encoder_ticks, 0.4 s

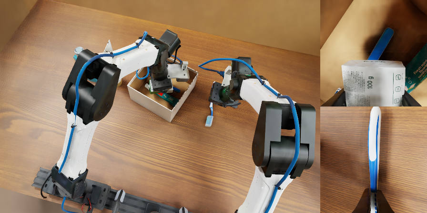R joints 13 122 80 -31 -16 12, 433 -111 22, 21 33 -92, 7 -95 -32, 8. L joints -20 128 97 -50 4 48, 431 86 40, 13 -12 -98, -92 -39 -7, 52. Camera -17 -22 823, 41 11 -90, 27 -96 1
2192,3441,2959,1698,1868,2182,8,1818,3499,3150,1481,2093,2595,52

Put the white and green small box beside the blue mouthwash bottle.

2192,3437,2956,1698,1868,2183,26,1818,3479,3172,1470,2095,2594,39
